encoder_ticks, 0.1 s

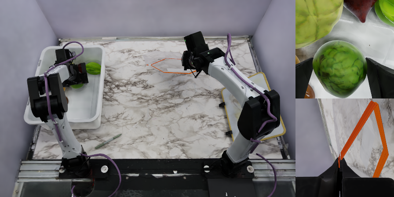R joints 25 97 85 -41 19 113, 430 -135 216, 65 -5 -76, -76 6 -65, 2. L joints 12 114 73 -18 0 0, 437 401 33, 50 11 -86, 21 -98 0, 88. Camera -195 16 970, 50 2 -87, 0 -100 -2
2328,3147,3019,1580,2267,3329,2,2183,3344,2883,1841,2051,2044,88

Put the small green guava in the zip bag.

2328,3147,3019,1580,2267,3329,0,2183,3344,2883,1841,2053,2045,85
